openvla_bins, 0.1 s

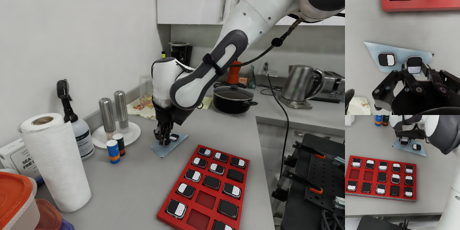R -34 111 722, -3 87 50, -46 43 -77, 41. Camera 483, 2 -88 -48

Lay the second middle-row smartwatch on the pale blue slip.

128 130 129 128 127 128 3
